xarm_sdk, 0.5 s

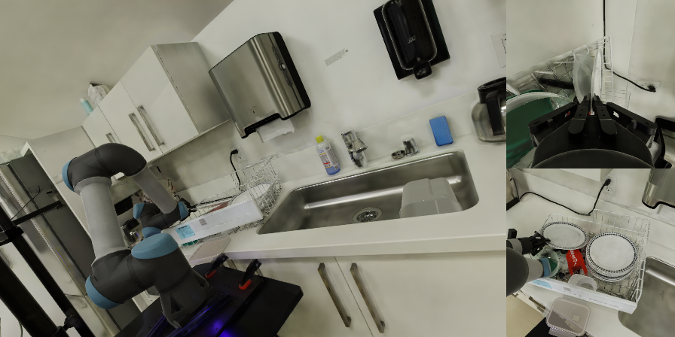R 389 502 270, 85 -2 -52, 52 0 85, 5. Camera -191 -807 572, 63 76 -18, 63 -63 -45
arm.set_servo_cartesian([388.8, 501.7, 270.4, 121.6, 0.7, 88.8])
arm.set_gripper_position(49)

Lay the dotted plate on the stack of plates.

arm.set_servo_cartesian([388.6, 501.1, 272.7, 121.1, 0.6, 88.3])
arm.set_gripper_position(0)
